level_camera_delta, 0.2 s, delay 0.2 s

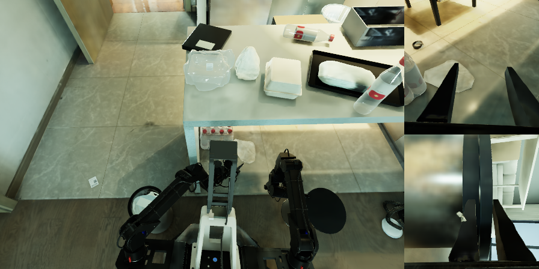R 541 1136 334, 98 16 -13, 14 -98 -16, 11. L 202 1123 536, 75 16 65, 66 1 -76, 40. Camera 1477, -1 84 54, 100 1 0

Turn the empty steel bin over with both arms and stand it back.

R503517488490501498489 L500500500500500500501
